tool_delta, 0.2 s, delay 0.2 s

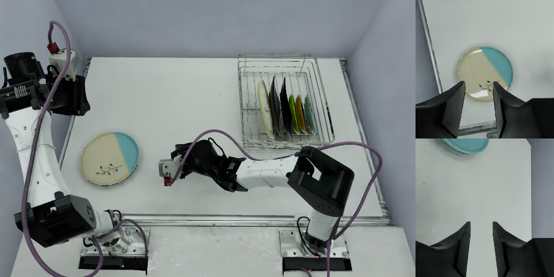R -100 842 423, -80 42 44, -2 -75 66, 28. L -355 654 476, 14 72 68, 98 0 -19, 36. Camera 962, 0 87 49, 100 0 0

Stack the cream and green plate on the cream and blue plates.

R466546443483481537501 L500500500500500500499
